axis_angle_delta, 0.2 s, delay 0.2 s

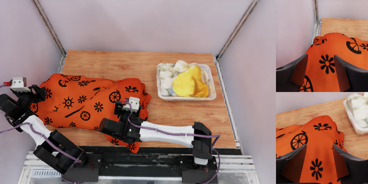R 235 69 240, 98 -9 -18, -11 -98 -16, 61. L 309 529 240, 98 6 -19, 6 -100 1, 61. Camera -111 28 985, 48 -1 -88, 1 -100 2

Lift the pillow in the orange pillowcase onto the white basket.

right position: 1.8 -0.1 -0.9; rotation: 0.75 -0.28 0.60 0.8; gripper: 5.1
left position: 0.6 0.8 -1.6; rotation: -0.04 0.03 -1.00 2.1; gripper: 4.6
